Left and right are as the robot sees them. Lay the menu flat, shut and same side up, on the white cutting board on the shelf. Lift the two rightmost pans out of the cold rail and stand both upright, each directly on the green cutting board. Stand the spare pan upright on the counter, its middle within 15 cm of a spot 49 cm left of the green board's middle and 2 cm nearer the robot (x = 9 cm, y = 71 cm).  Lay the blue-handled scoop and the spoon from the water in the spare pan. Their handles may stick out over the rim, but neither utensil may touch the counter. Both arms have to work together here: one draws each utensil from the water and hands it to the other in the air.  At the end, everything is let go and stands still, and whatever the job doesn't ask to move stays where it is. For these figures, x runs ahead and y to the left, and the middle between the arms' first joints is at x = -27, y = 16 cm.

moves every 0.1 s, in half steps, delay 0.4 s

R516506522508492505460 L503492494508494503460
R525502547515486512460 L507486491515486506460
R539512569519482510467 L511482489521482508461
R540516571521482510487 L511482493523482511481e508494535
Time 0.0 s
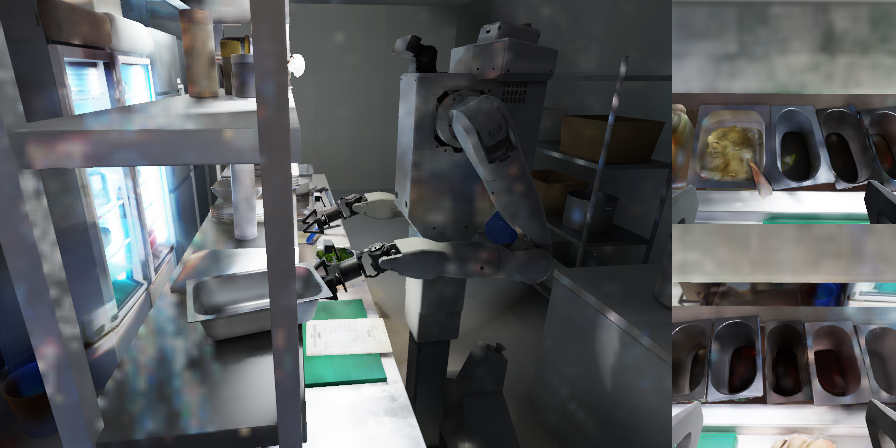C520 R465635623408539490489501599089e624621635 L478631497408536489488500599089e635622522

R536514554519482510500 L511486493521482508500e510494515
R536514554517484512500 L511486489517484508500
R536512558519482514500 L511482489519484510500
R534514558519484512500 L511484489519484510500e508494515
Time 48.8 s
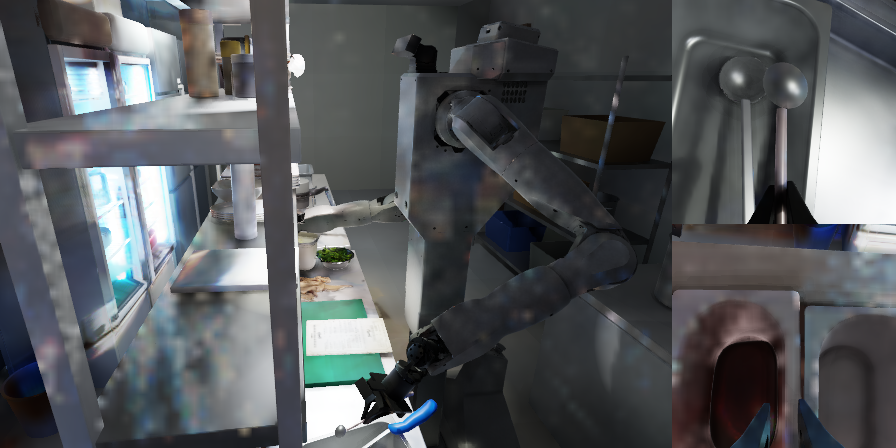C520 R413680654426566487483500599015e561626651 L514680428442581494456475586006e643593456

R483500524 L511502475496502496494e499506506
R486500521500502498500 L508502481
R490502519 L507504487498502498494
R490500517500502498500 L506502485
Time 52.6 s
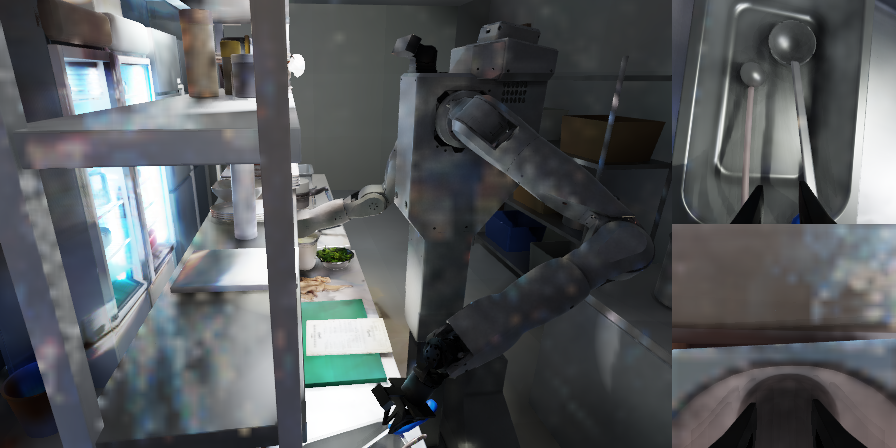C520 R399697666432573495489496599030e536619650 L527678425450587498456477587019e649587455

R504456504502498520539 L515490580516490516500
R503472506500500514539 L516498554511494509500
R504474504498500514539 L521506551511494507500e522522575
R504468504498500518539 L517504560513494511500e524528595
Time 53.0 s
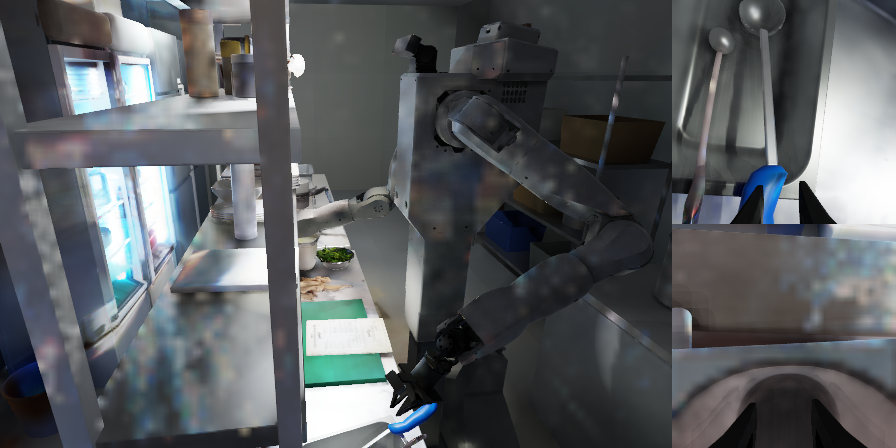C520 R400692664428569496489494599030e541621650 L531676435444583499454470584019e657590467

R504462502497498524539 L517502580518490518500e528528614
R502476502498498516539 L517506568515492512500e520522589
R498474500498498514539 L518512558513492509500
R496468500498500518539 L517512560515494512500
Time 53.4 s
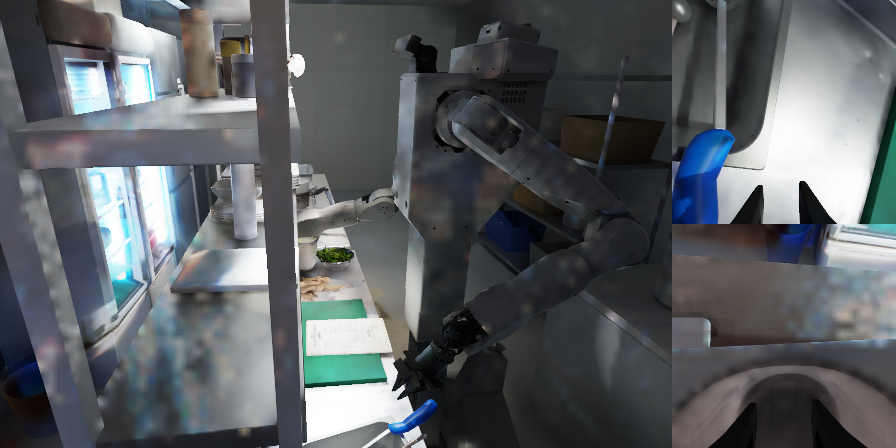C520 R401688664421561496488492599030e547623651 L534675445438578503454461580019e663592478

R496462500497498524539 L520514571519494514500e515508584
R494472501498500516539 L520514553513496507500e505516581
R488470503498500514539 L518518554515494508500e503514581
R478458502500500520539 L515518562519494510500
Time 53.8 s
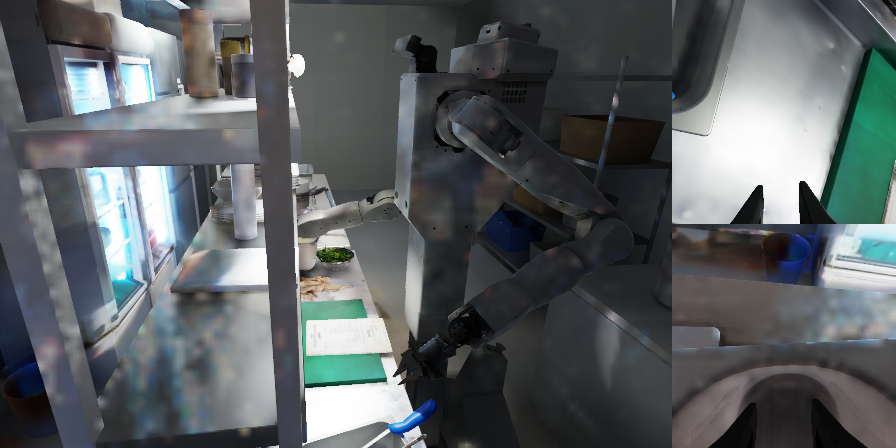C520 R402684664415552494488491599030e551624652 L535675458430571508456448573019e666596495

R474452501501500524539 L519522568519494512500
R479466504500500516539 L517518546513496507500e500506558
R477466504501502512539 L521522545513496506500e497508564
R474460501502502514539 L520526555517494508500
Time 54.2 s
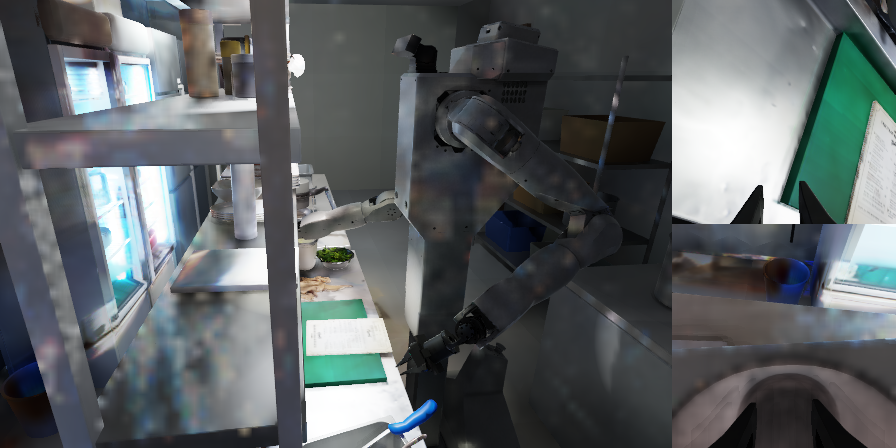C520 R402681663410543493487490599030e554625651 L539678470425564514459437566019e668597508

R468452500504502519539 L518528572523496513500
R476462499502500514539 L515520546515498506500
R478462498503502512539 L518522540514498504500e494504538
R480458498507504513539 L518524552517498508500e493504542
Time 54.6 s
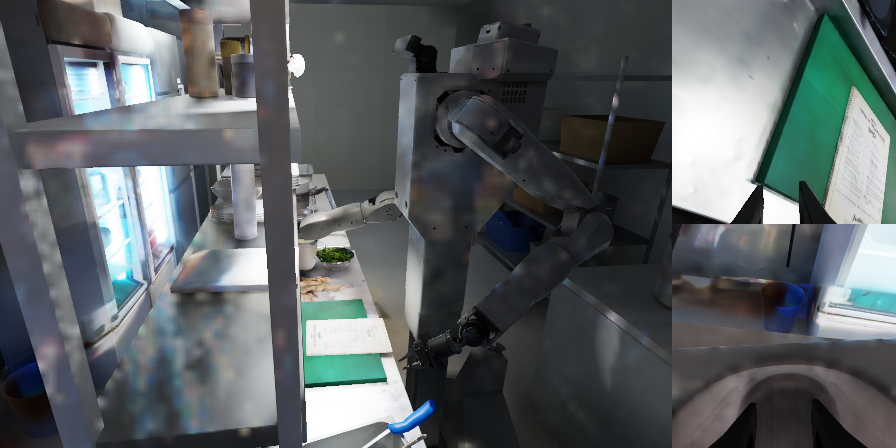C520 R399677663407535493488488599030e553625651 L542681480420558519462429559019e668598517

R476450497506504515539 L523532567523496509500
R478456496503500510539 L517526550516496504500
R483450490507502513539 L514520540515498506500
R486440484510506515539 L515522550519500508500
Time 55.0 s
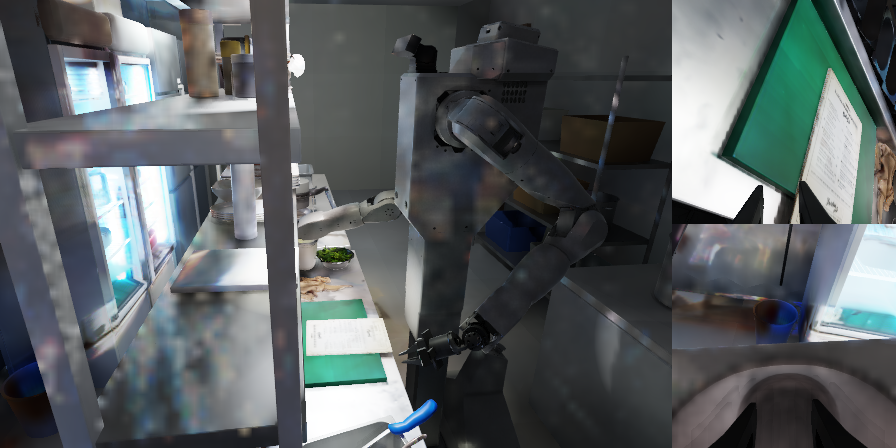C520 R396672663404528496491484598030e551625650 L544684490417549525468420550019e668598523

R488434479510506515539 L521534565523500507500
R490454481505502511539 L515524542514500504500
R497462475505502509539 L512520540514500504500
R503464470509506509539 L510522551519500508500
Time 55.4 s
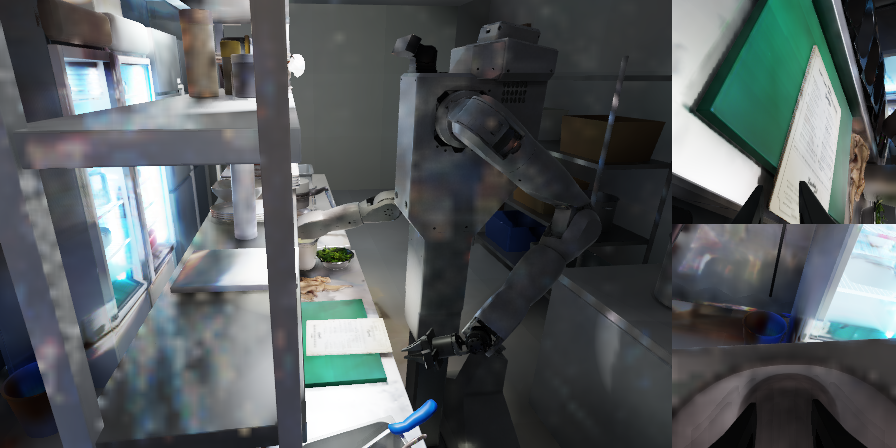C520 R394666662403523499494478597030e551625649 L548689501414541530472412538019e667598528

R504458462509506511539 L513530562523500507500
R499464470505502511539 L511526544516500502500
R501476472503502506539 L500518532510500501500
R500480478505502507539 L493512531510500503500e491510487
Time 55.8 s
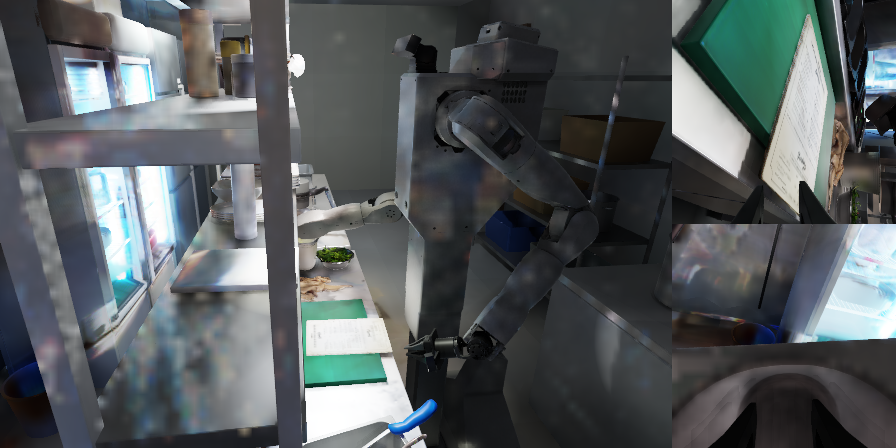C520 R394660658402518503498473596030e553626647 L551693511413533536476407528019e666599529

R500478482503502506539 L491514531510500503500e490510485
R498478484501502506539 L495514528508502501500
R497478488501502506539 L497512510504500500500
R497480488503502506539 L497508512504500502500
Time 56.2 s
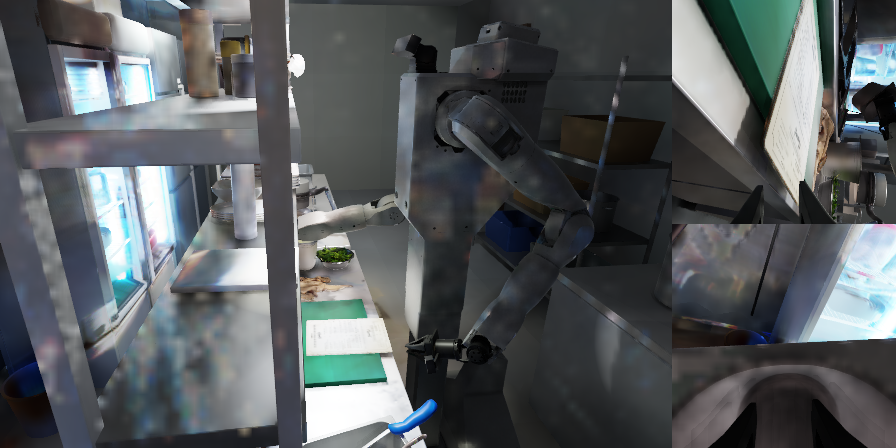C520 R395657651401514506501468595030e555627644 L553698520412527540479404518019e664601530

R497480490503502506539 L496506514504500500500
R497480490502502504539 L496508516504500500500
R497480490502500504539 L496508516506500501500e498504484
R497480492501500506539 L496508516e498504482
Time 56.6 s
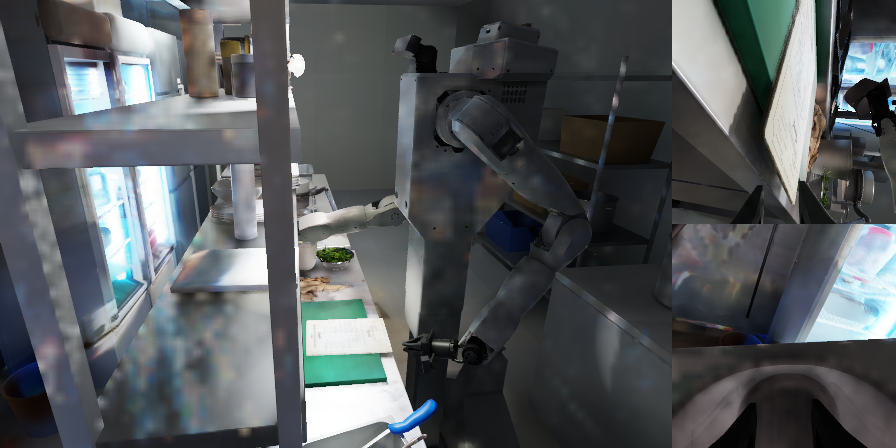C520 R396656648401513507503466594030e556627642 L551700525412523542481403513019e662603529

R496480498499502506539 L499504506
R496482500500502504539 L501504494
R494482499500500504539 L502504498
R494480503502500504539
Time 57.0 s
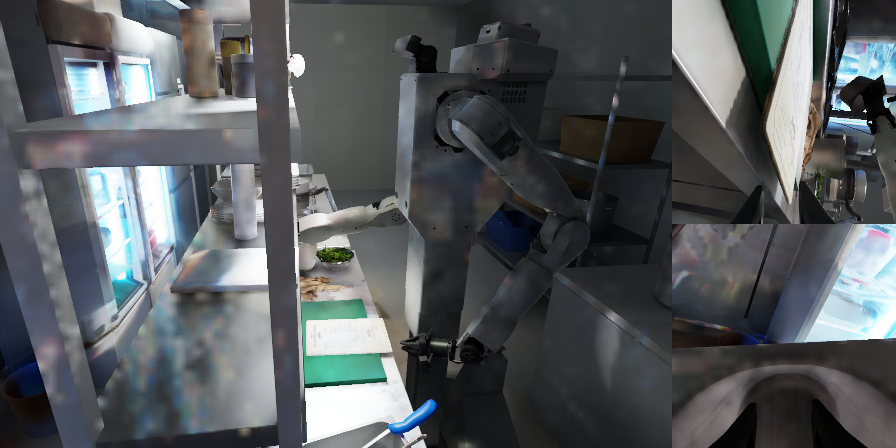C520 R396656646401512508503465594030e557628641 L551701528412520543482402509019e661604528

R494482503502500504539
R494482501500500504539
R496484502500500504539
R496488502500500504539
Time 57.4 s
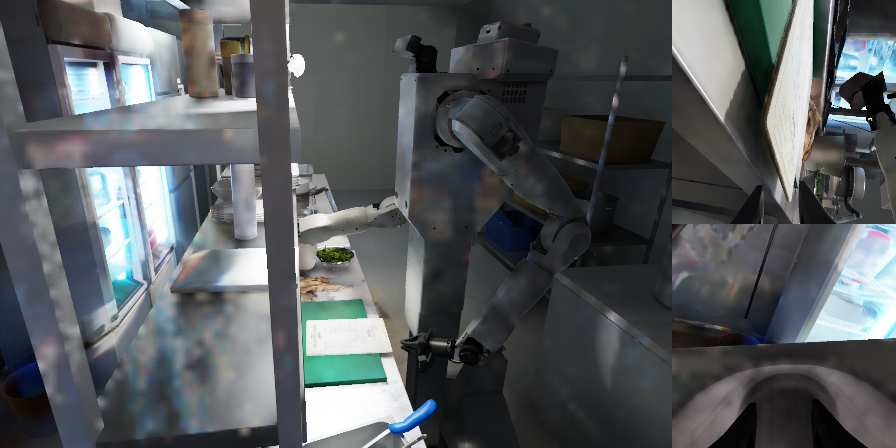C520 R396656645401512508503465594030e557628641 L551701529412520543482402509019e661604527

R498494502500500502539
R500498502500500500539
R500500502500500500539
R500500502500500500539
R522506482497500492539 L479508508
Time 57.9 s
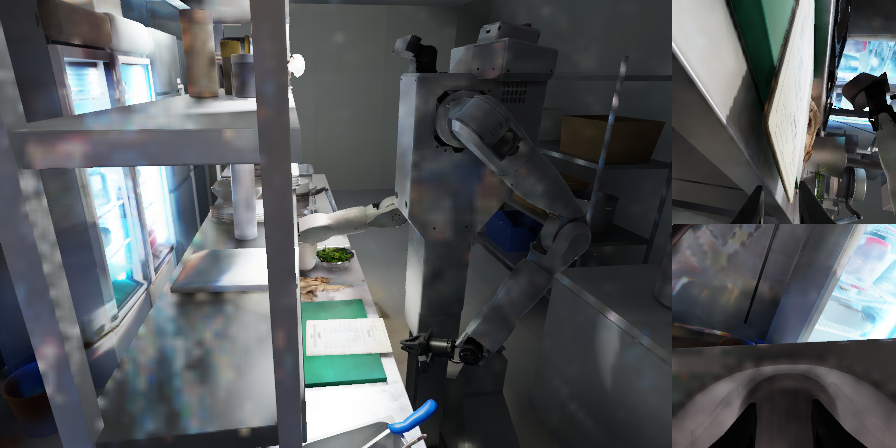C520 R396654644401510508504465594030e557628641 L551702529412521543482402509019e661604527

R544512463492498483539 L456516517
R538510468493498489539 L460508516
R542520462493496487539 L466498514
R551526457492496481539 L474500513e489510491
R552514451492496483539 L484506514e491508487
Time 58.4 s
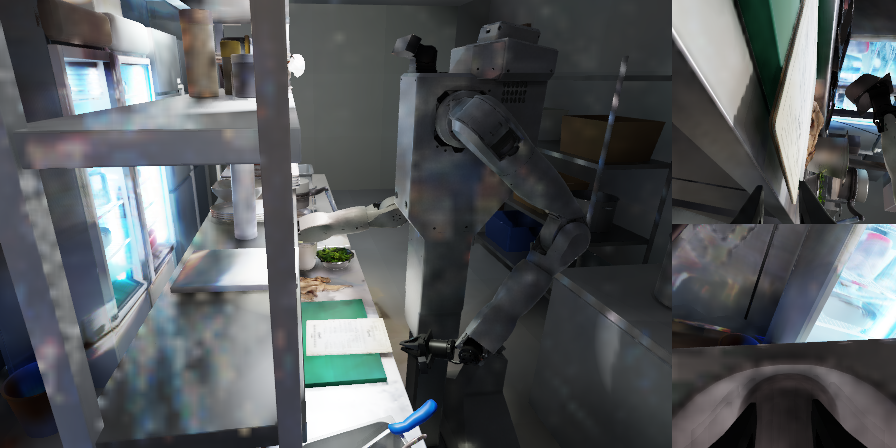C520 R397653644401513508503466594030e558628641 L550703529412522543480402510019e660605527

R554520450492498483539 L482506514
R556526444490498479539 L478504502
R554524446490496481539 L477502504
R552524447492496483539 L485500506
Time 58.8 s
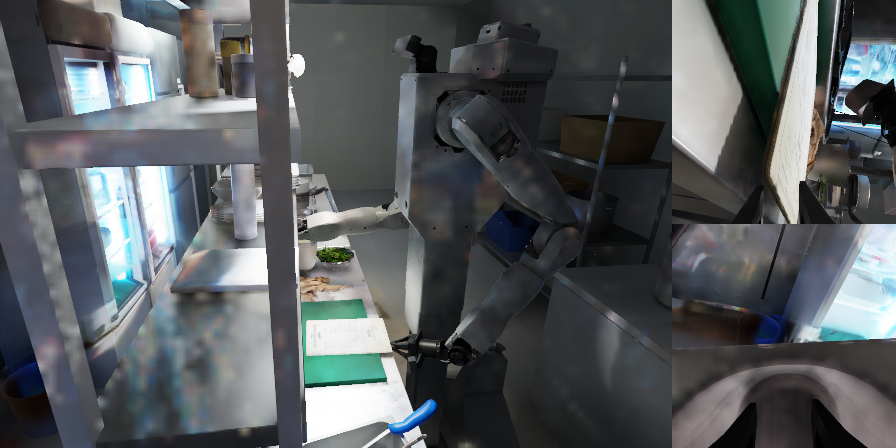C520 R406656637403524505498470595030e567630639 L543704532412521543481402509019e656608527

R554524448492498481539 L495500506
R551524453492500481539 L498500504e502500486
R554526450492498481539 L498500504500502500481e502500484
R556528446492498481539 L500500502500502500481
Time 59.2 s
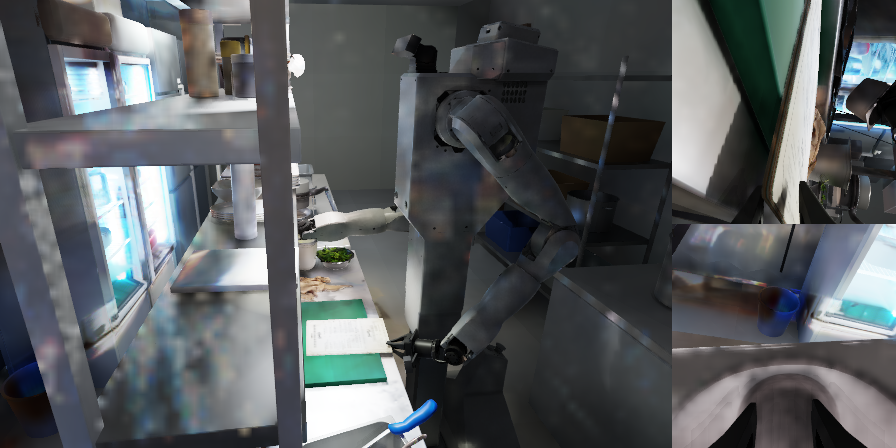C520 R416660628407537502493476597030e575630636 L540705533412521543482402509019e655610526

R554528448492498481539 L498500496500500500493
R552530447492500481539 L500498498500500500493
R554530448492500481539 L500486496502500504494
R550526449492500483539 L500480498
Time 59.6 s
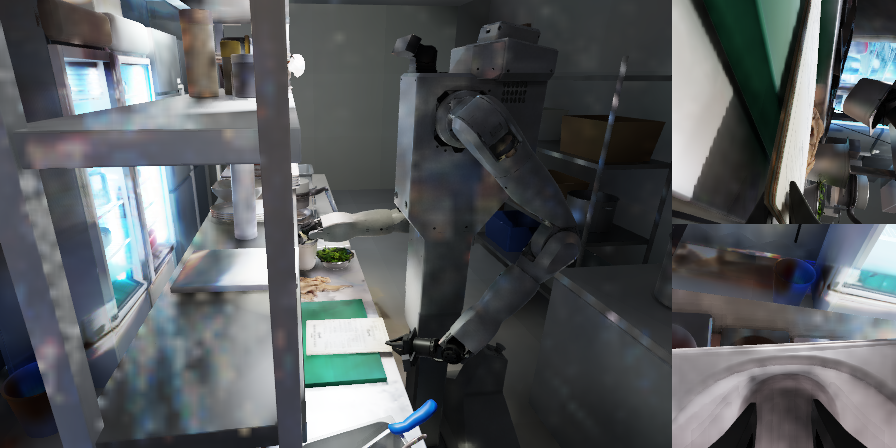C520 R426664620412548501490481598030e581631632 L539704534412519543482402508008e655610525

R554528446492498481539 L498472496503500506494
R556530446494500479539e526498485 L500464496505500509494e514490485
R552528449494500481539e523498488 L501464494503500508495
R552530449494498481539 L501460492503502508495
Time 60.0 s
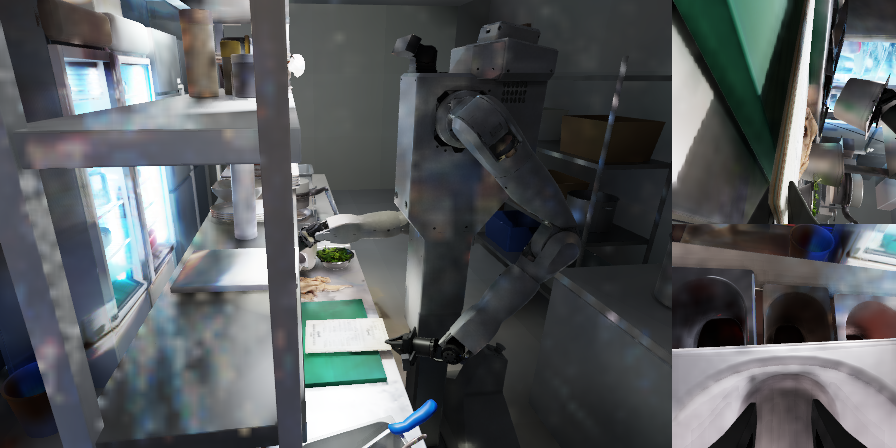C520 R435669611419559499489487598030e587631627 L538703534412517544484402508007e655610524

R554530452494500479539 L499452494505502509496
R554528452494502481539 L497450494505500509496
R555530444494500481539 L496462496505500509496
R557532440494500479539e520496486 L498476502505500507496
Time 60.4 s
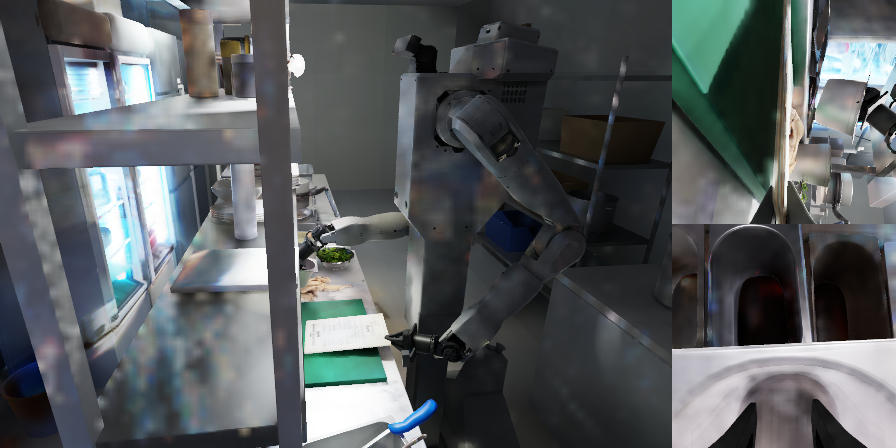C520 R445674602427569496487492599030e592630623 L538697532411513544488401506005e657608523

R554530448494500481539e515498494 L500486504504500504496
R550538451496498483539 L498486504504500504496
R548550463498502482539 L495484506503500506496
R542546466498502484539 L493482505505500507496
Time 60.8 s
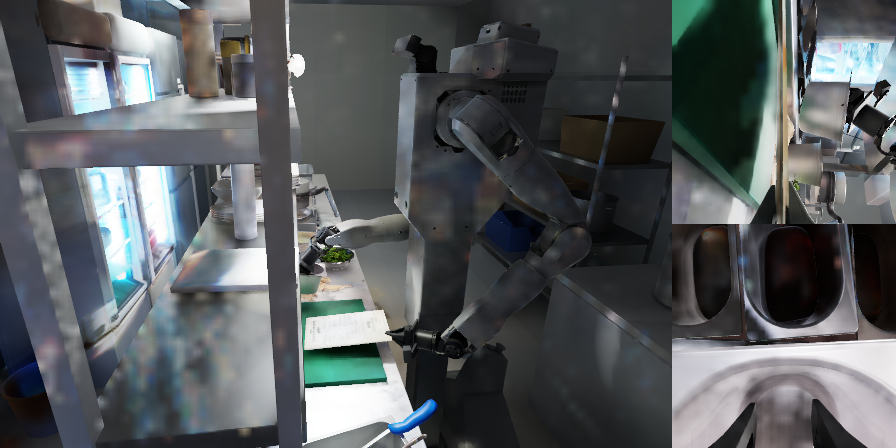C520 R455679594437577496489496599030e596629618 L538692531411512544490401506004e659606522

R528538469497500492539e501502512 L496488502
R514536481498498496539e492504533 L498494502
R507536495498496496539 L500496502
R502532514502500498539
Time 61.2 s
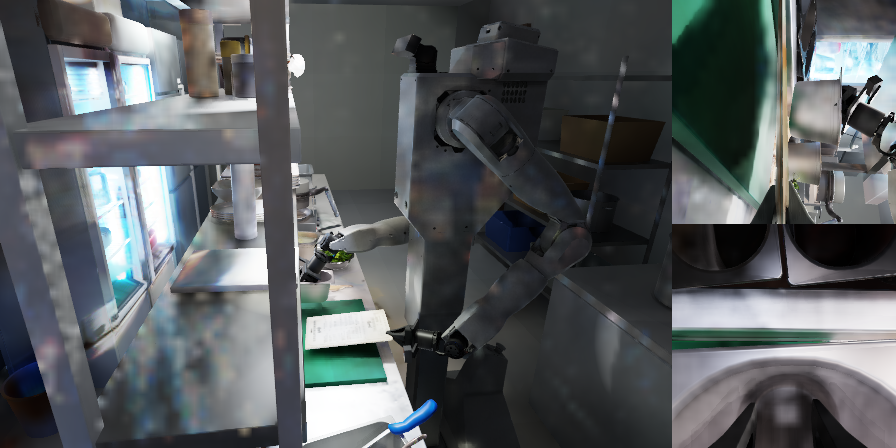C520 R463686587445584496490498599030e598629616 L538691531411511544491401505004e660606522

R502516500500500500539
R505508492500498498539e496502514
R505502490498498498496e494502517
R505500489
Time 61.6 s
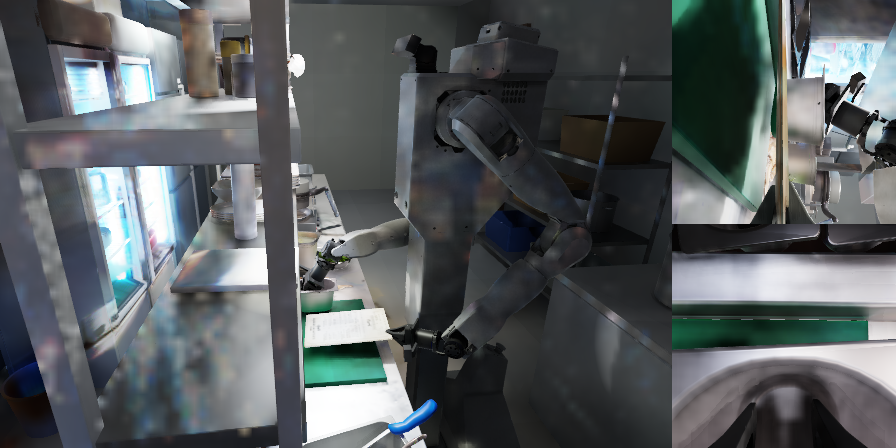C520 R466692584447585494489500599030e597629618 L538691531411509544492400504004e660606522

R504500498
R508504499
R514480500500500502488e509500531
R518456498499500510488e521498543
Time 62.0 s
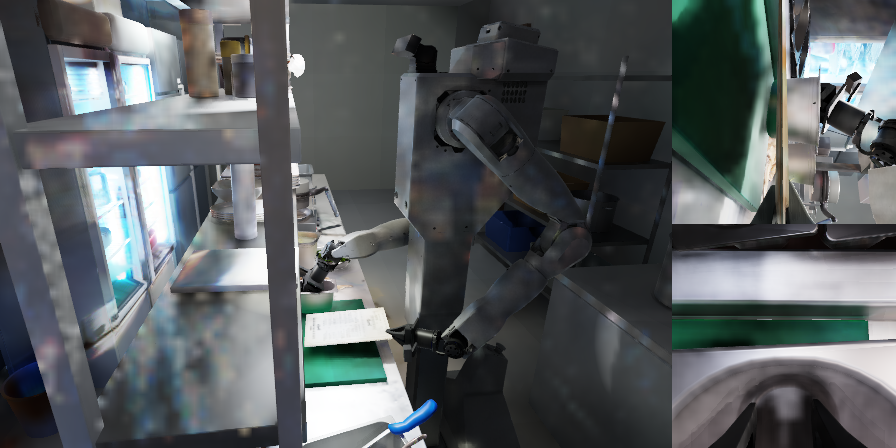C520 R465693583447585494489501599029e596629620 L538690531411509544492400504004e660606522

R522442500498496514495
R528446503499498512500
R508462519499498506500
R486476537
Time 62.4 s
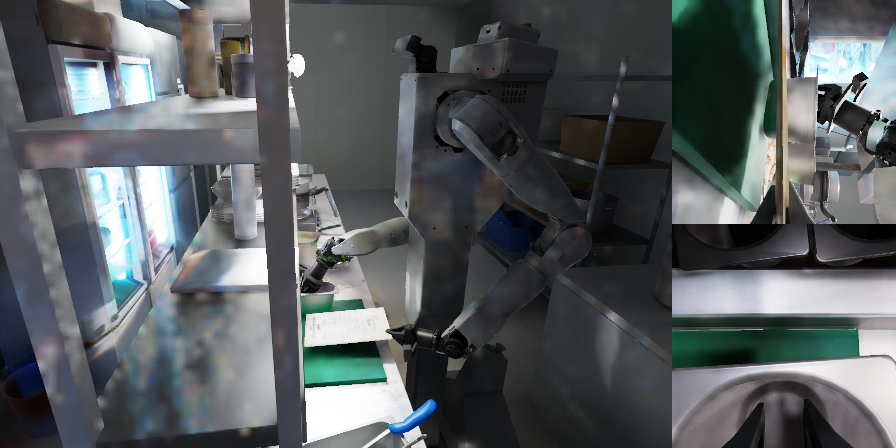C520 R464687584444582494490501600018e597629622 L538690531411509544492400504004e660606522

R473480547502498500500e472504551
R464486556502500504500e465502561
R462498556
R462504556500496500500
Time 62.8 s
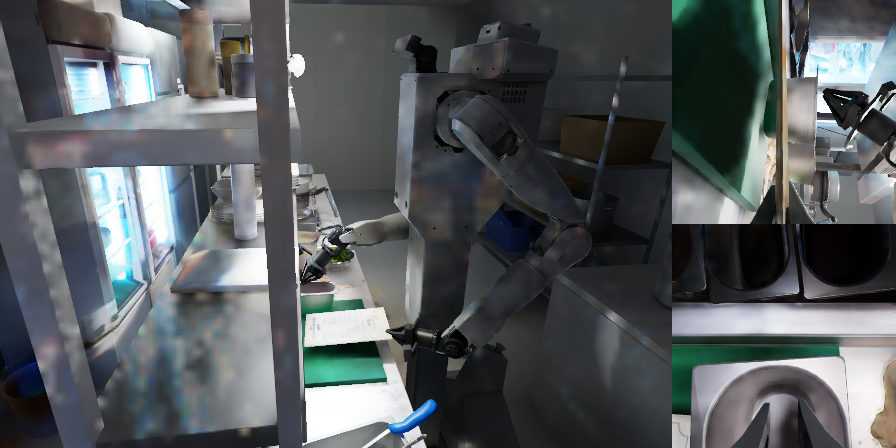C520 R465675586437577492489501599015e601629628 L538690531411509544492400504004e660606522

R476504540
R478508538500498500500
R473512545
R466516553500498500500e465492561
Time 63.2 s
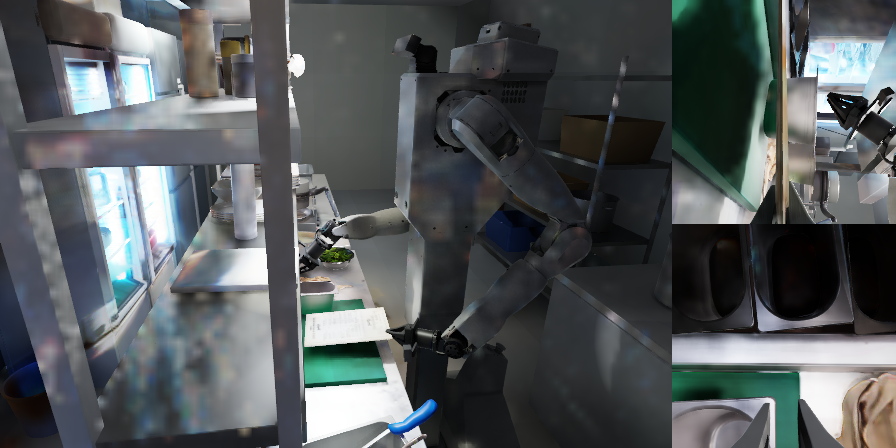C520 R457671597434575493489500599015e595629637 L538690531411509544492400504004e660606522

R477512546e472492557
R472508549502500502500
R468512551
R464516552498498500500
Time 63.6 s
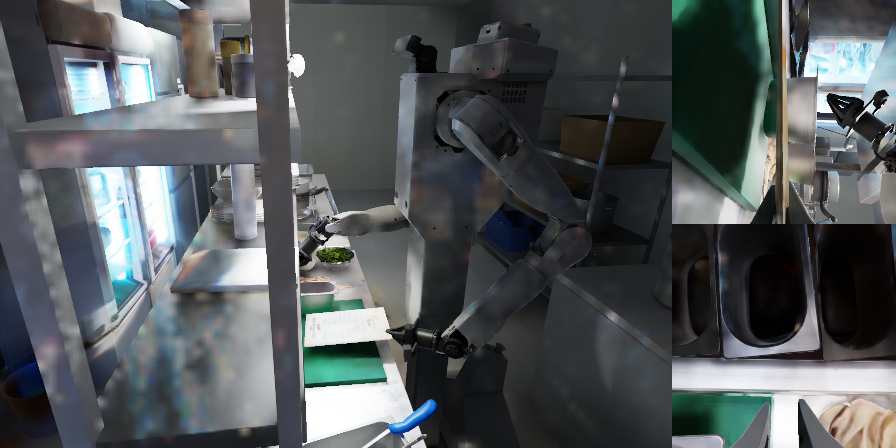C520 R450671605433573491488501599015e590629643 L538690531411509544492400504004e660606522

R479516542e473490543
R474510549e473486547
R470516553502498498500
R462514556
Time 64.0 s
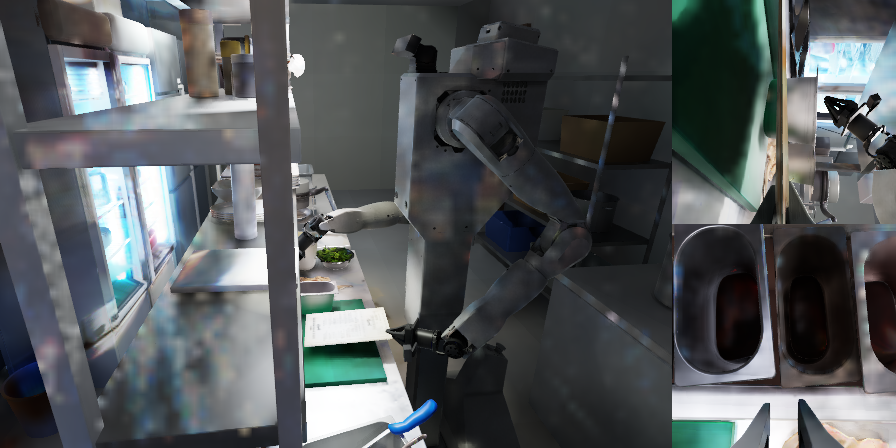C520 R443671614430571491488500599015e584628652 L538690531411509544492400504004e660606522

R477514544502500498500
R477514544500500500500
R472516549
R465514561
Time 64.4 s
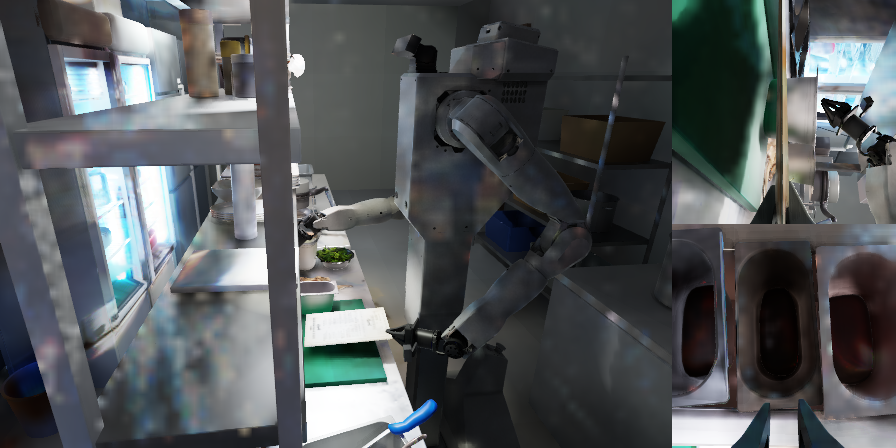C520 R436672624430570491487500599015e578626660 L538690531411509544492400504004e660606522

R476514550
R474508549
R474514551498500498500e472482535
R467514559e466478536
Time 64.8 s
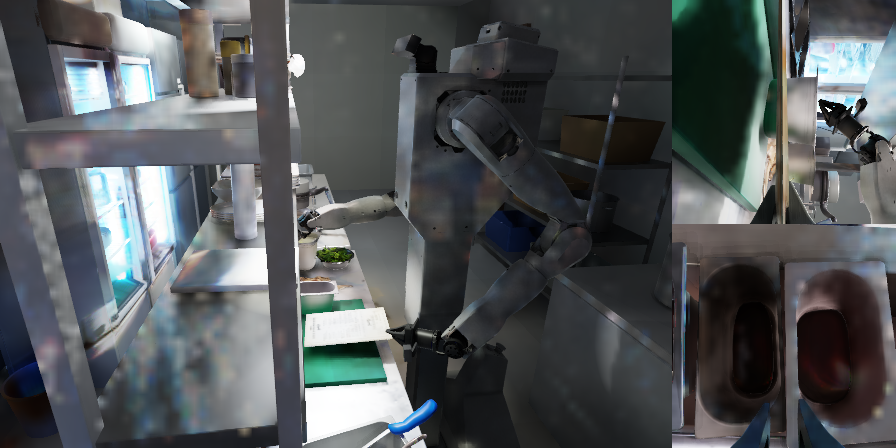C520 R429673633429569491486500599015e573624664 L538690531411509544492400504004e660606522

R478512552
R476510554
R474514555
R471516563
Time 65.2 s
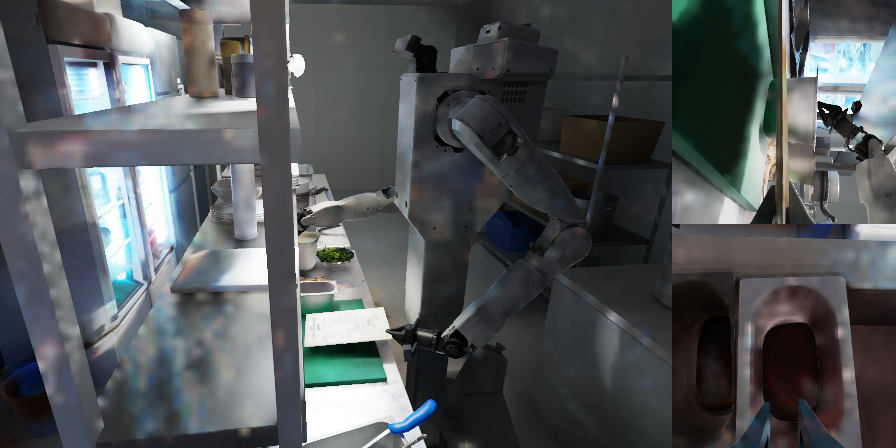C520 R423674642428569490487500599015e567621669 L538690531411509544492400504004e660606522

R482514550
R482512552
R480518558
R474516570
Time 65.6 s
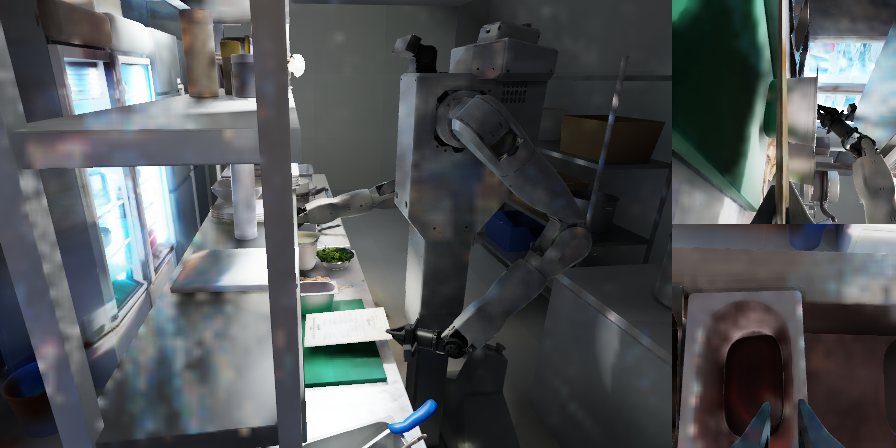C520 R416675653428569490487500599015e562619673 L538690531411509544492400504004e660606522

R484514555
R486514555
R483520561498502498500
R483522566
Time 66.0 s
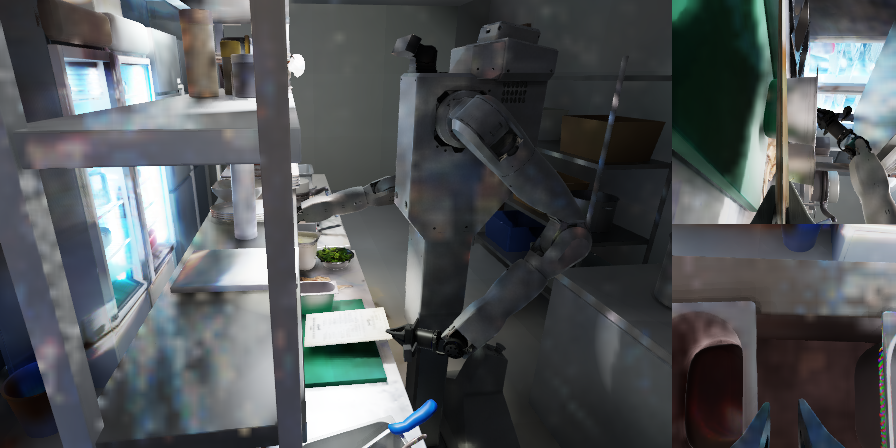C520 R411676663428569490487500599015e556616676 L538690531411509544492400504004e660606522

R490518553
R491514545
R494518538
R494516534
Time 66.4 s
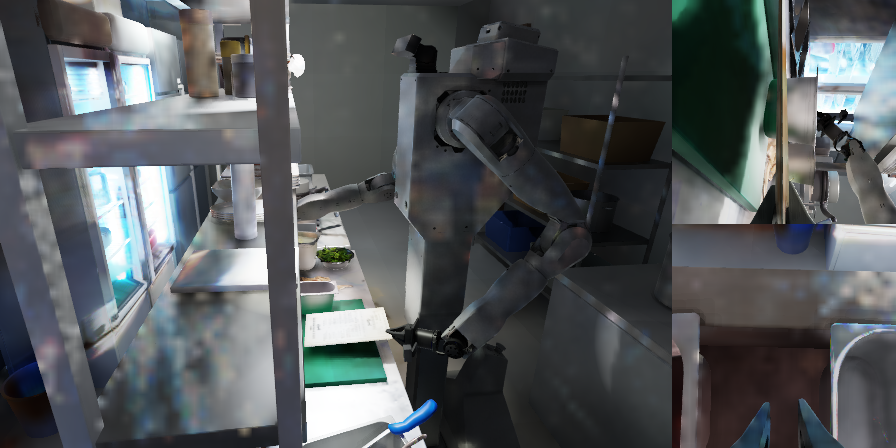C520 R406678674428569490487501599015e551613679 L538690531411509544492400504004e660606522

R499516530
R501514528
R502516522
R502514518
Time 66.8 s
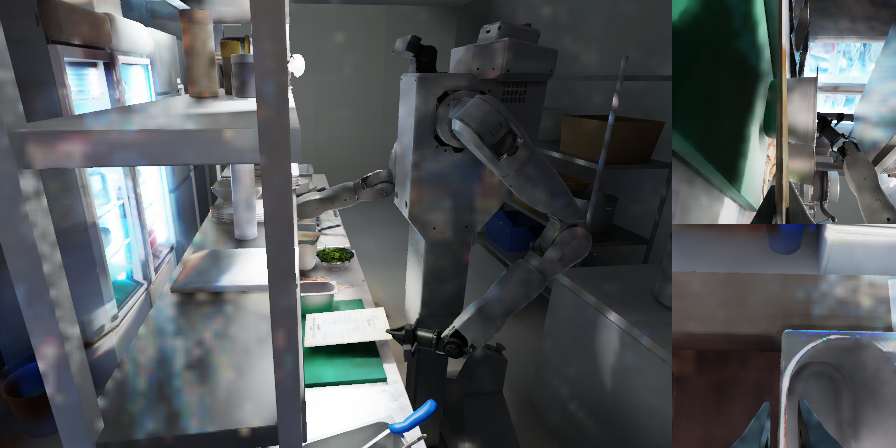C520 R403679682428569491488500599015e547611680 L538690531411509544492400504004e660606522

R502514516500502496500
R504514519
R504514519
R505514513
